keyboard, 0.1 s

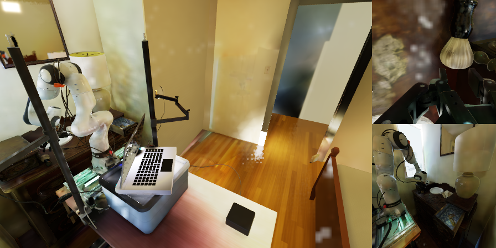R -1045 791 1055, -33 91 -25, -50 -40 -77, 31. Camera 856, 0 47 88, 100 0 0

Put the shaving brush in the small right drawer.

> d4 s7 i2 e1 l1 z22
